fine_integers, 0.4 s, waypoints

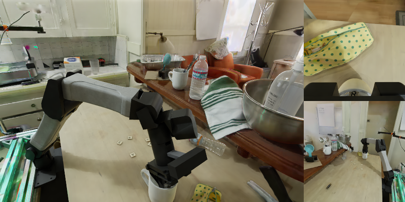R 315 -382 63, 2 -49 -87, -100 -5 1, 16. Camera 125 -590 488, 48 74 -47, 85 -53 3
31543,-38162,6307,19871,-18758,5103,1575

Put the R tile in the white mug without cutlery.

31202,-37998,7100,19791,-18788,5268,858
